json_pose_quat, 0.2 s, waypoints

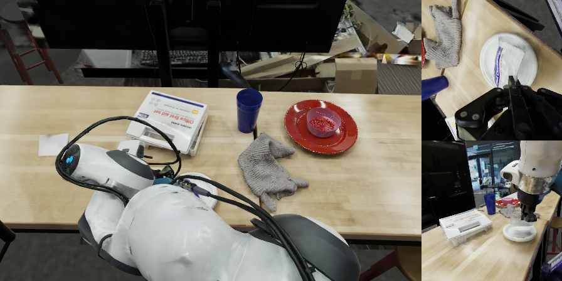R 174 288 114, 48 -31 -82, -70 44 -57, 1. Camera -212 1 908, 58 25 -78, 41 -91 0
{"arm": {"position": [0.174, 0.288, 0.114], "rotation": [0.139, -0.460, 0.836, -0.264], "gripper": 0.001}}

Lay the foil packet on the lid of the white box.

{"arm": {"position": [0.174, 0.288, 0.162], "rotation": [0.141, -0.459, 0.836, -0.264], "gripper": 0.000}}
